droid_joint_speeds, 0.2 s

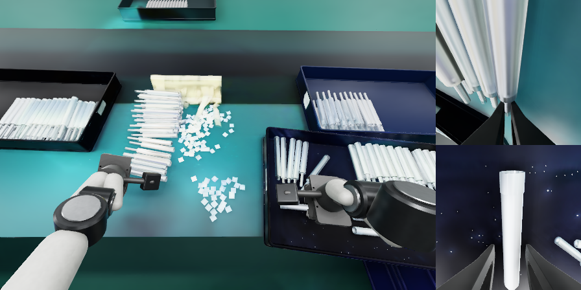R joints -53 18 -73 -76 -1 53 -54, 474 -70 24, -1 0 -100, 99 -12 -1, 30. L joints -35 37 -38 -52 -51 6 -30, 588 440 16, 54 30 -79, -84 20 -50, 6. Camera 379 168 488, 52 -2 -85, -2 -100 1

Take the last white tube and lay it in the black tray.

[-0.23, 0.32, 0.09, -0.51, 0.28, 0.01, -0.06, 0.66, -0.04, 0.39, -0.34, -0.51, 0.37, 0.22, -0.07, 1.00]
